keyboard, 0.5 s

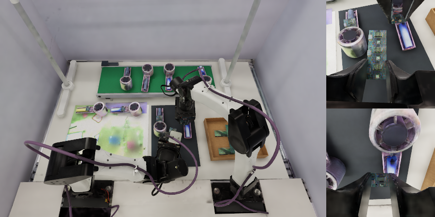R 108 778 407, 3 99 13, 100 -3 -4, 27. L 43 760 296, 20 29 94, 98 2 -22, 28. Camera 851, 1 86 52, 100 -2 0

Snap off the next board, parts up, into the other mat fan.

R> d9 f4 w2 i1 q2 x27 L> x28
